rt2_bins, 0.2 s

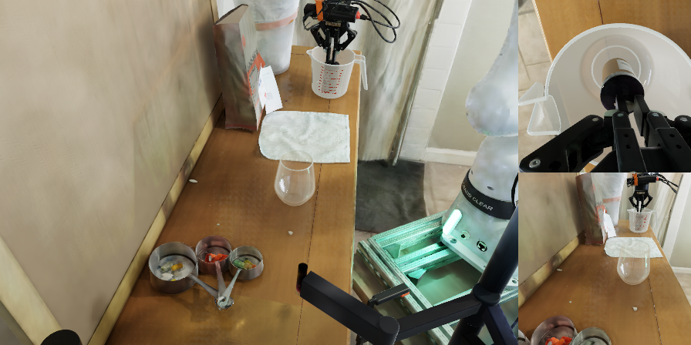R 595 30 109, 0 -1 -100, 73 68 0, 13. Camera -415 715 680, 70 -32 -64, -41 -91 0

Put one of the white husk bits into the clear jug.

0 128 128 127 128 128 128 255
